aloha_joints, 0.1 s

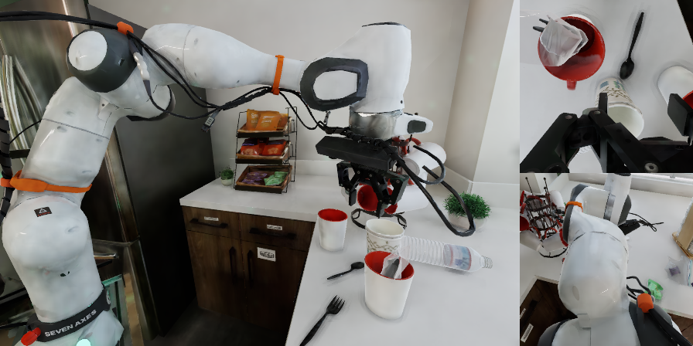R joints 13 27 -58 -91 34 107 -51, 576 -343 212, 15 8 -99, 0 100 8, 61. Camera 130 -565 426, 56 79 -27, 81 -59 -5
[0.233, 0.468, -1.015, -1.585, 0.587, 1.873, -0.889, 0.69]

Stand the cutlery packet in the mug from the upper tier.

[0.201, 0.382, -1.010, -1.671, 0.584, 1.940, -1.155, 0.70]
